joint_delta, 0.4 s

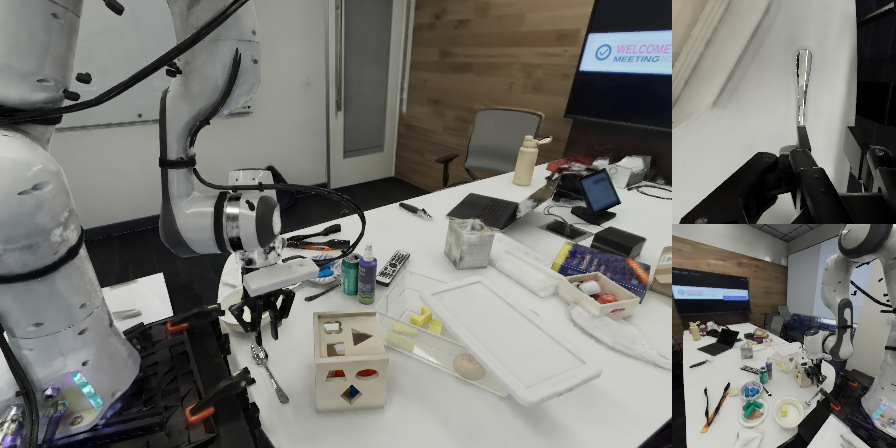R joints 16 24 -16 -159 -60 174 -34, 295 19 123, -6 -20 -98, -99 -7 8, 31. Camera 138 -520 655, 46 77 -45, 86 -51 0

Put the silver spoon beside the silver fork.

R575598433551445570582501
